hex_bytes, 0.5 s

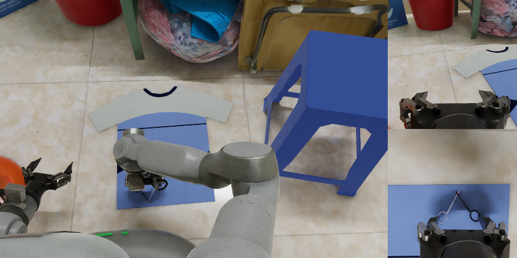R -154 1153 353, 0 100 0, -100 0 -8, 76. L -417 1029 395, 10 56 82, 99 2 -13, 97. Camera 1167, 0 90 44, 100 0 0

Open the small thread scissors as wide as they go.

8018127DF80B8047F3911800800800800800800000
